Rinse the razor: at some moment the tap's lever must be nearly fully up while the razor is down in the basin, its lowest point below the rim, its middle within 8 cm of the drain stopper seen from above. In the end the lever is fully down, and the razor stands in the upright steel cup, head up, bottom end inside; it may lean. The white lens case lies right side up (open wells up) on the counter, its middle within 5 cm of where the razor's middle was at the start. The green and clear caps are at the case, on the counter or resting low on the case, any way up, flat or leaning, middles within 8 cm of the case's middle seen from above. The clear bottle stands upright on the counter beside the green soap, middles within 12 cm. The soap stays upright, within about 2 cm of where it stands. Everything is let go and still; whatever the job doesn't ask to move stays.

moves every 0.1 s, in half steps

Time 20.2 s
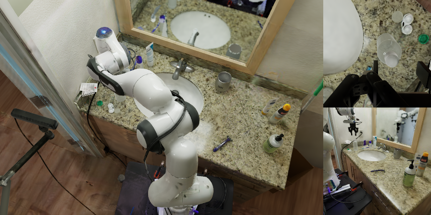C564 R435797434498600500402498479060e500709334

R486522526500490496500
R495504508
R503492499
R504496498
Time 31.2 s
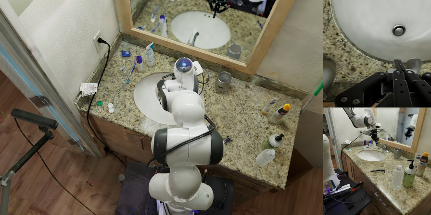C564 R522813441509594533405497532001e514700315

R426530602505488492500
R457538598503492495500
R483540591503494495500
R512532574
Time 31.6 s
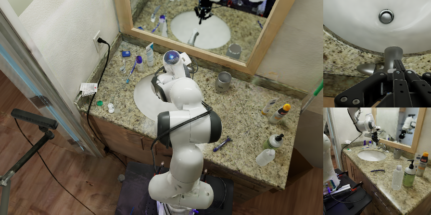C564 R514821459510593536403500526001e516707333

R520524562
R521502549
R520488543
R516470534
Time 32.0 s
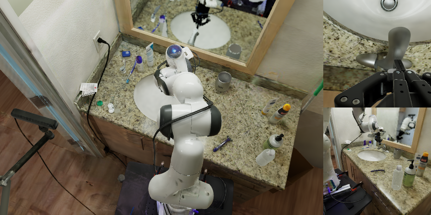C564 R517822469510592537403501526001e517711340

R514464530
R514460535
R514466537
R513474532
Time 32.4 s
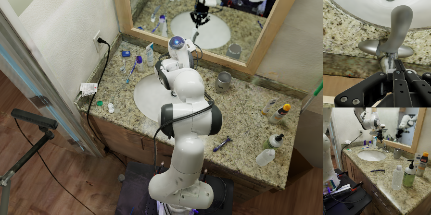C564 R520814475511593536403501526001e518713342

R511480528
R508486521
R507488519
R507490519
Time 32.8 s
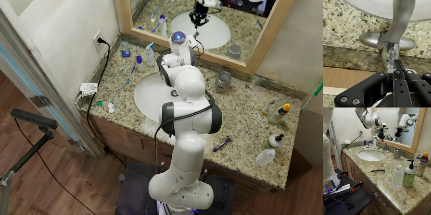C564 R522812479510593536403501526001e519714344

R508490517
R504492512
R502494508
R502494508
